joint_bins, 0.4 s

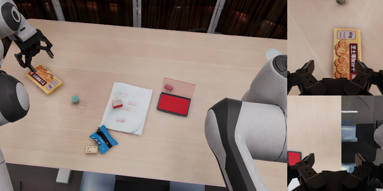R joints 0 -40 -1 -154 0 111 46, 320 -253 294, -5 1 -100, -100 3 5, 85. L joints 23 58 -4 -60 -9 101 102, 672 445 65, -20 -30 -93, -83 55 0, 85. Camera 51 -37 995, 48 5 -87, 10 -99 0

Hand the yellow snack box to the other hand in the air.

128 128 128 128 128 128 128 255 132 123 128 118 127 127 134 255
